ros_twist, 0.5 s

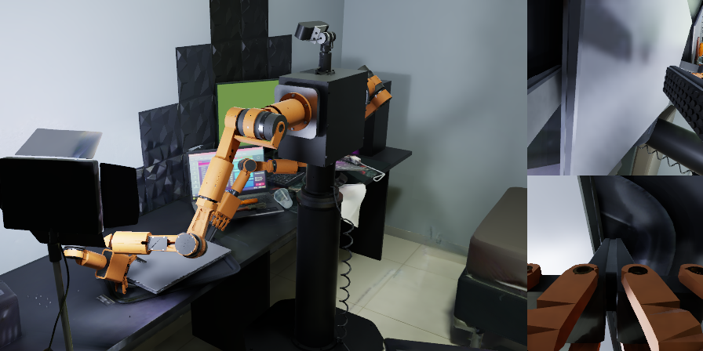R 363 195 21, 14 63 -76, -15 -75 -65, 0. L 348 542 44, 16 -77 -62, 14 -60 79, 73. Camera -800 1445 897, 55 -76 -34, -81 -59 0

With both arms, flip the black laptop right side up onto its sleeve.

right_twist: {linear: {x: 0.000, y: 0.000, z: 0.000}, angular: {x: -0.02, y: -0.01, z: 0.00}}
right_gripper: {position: 0.000}
left_twist: {linear: {x: -0.006, y: 0.082, z: -0.005}, angular: {x: 0.00, y: 0.00, z: 0.00}}
left_gripper: {position: 0.073}
